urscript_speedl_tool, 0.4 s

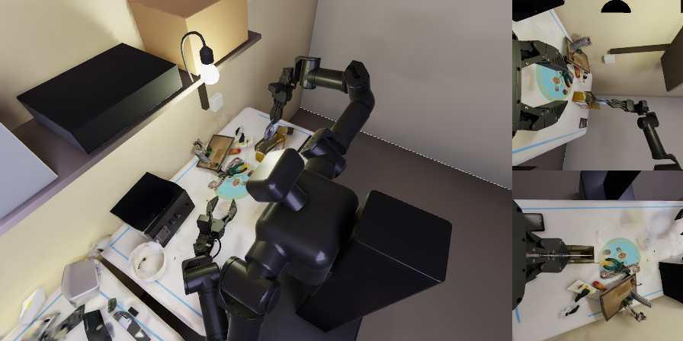R 89 885 987, -23 94 -25, -74 0 67, 2. L -135 942 554, 22 17 96, 97 0 -23, 65. Camera 1123, 0 80 60, 100 0 0

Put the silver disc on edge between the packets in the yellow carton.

speedl(in_tool([-0.010, -0.003, 0.026, -0.01, 0.00, 0.02]), a=5) # right
rq_move(255) # right
speedl(in_tool([0.000, 0.000, 0.000, 0.00, 0.00, 0.00]), a=5) # left
rq_move(100) # left
